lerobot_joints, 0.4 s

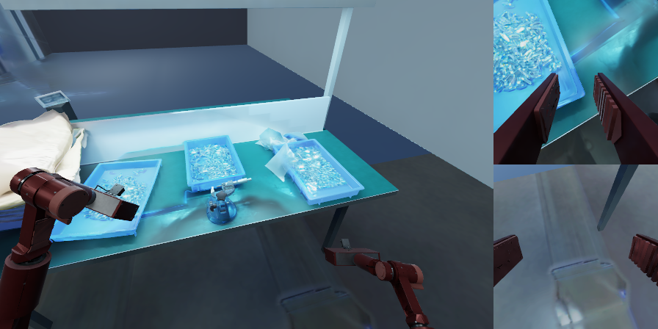R joints 117 -78 -88 -77 17 51 -7, 631 -379 -182, 66 3 -75, 1 -100 -2, 92. L joints 39 84 -69 -112 -9 116 -4, 575 370 146, 54 -1 -84, -29 -94 -18, 29. Base. Camera 138 -1 644, 79 0 -61, 0 -100 0
{"right_j1.pos": 116.6, "right_j2.pos": -77.7, "right_j3.pos": -88.1, "right_j4.pos": -76.6, "right_j5.pos": 17.1, "right_j6.pos": 51.4, "right_j7.pos": -6.7, "right_grip.pos": 100, "left_j1.pos": 38.9, "left_j2.pos": 84.4, "left_j3.pos": -69.2, "left_j4.pos": -111.7, "left_j5.pos": -8.9, "left_j6.pos": 115.6, "left_j7.pos": -4.4, "left_grip.pos": 31, "forward.pos": 0.0, "left.pos": 0.0, "turn_left.pos": 0.0}

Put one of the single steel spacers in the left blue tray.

{"right_j1.pos": 116.6, "right_j2.pos": -77.7, "right_j3.pos": -88.1, "right_j4.pos": -76.6, "right_j5.pos": 17.1, "right_j6.pos": 51.4, "right_j7.pos": -6.7, "right_grip.pos": 100, "left_j1.pos": 38.9, "left_j2.pos": 84.4, "left_j3.pos": -69.3, "left_j4.pos": -111.7, "left_j5.pos": -8.9, "left_j6.pos": 115.6, "left_j7.pos": -4.4, "left_grip.pos": 29, "forward.pos": 15.5, "left.pos": -11.7, "turn_left.pos": -2.2}
